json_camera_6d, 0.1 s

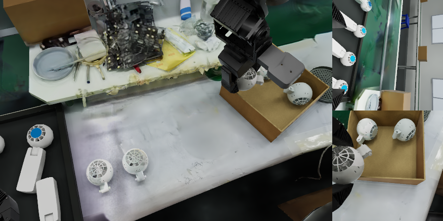R 186 -79 722, 26 31 92, -70 71 -4, 61. L -334 146 491, -52 -58 63, 85 -46 27, 94. Camera 730, 0 -48 -88
{"right": {"position": [0.186, -0.079, 0.722], "rotation": [0.665, 0.630, -0.401, -0.699, 0.714, -0.037], "gripper": 0.061}, "left": {"position": [-0.334, 0.146, 0.491], "rotation": [-0.128, -0.672, -0.729, 0.847, -0.457, 0.273], "gripper": 0.094}}

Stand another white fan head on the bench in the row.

{"right": {"position": [0.137, -0.058, 0.726], "rotation": [0.528, 0.731, -0.432, -0.820, 0.572, -0.034], "gripper": 0.050}, "left": {"position": [-0.334, 0.146, 0.491], "rotation": [-0.128, -0.672, -0.729, 0.847, -0.457, 0.273], "gripper": 0.094}}
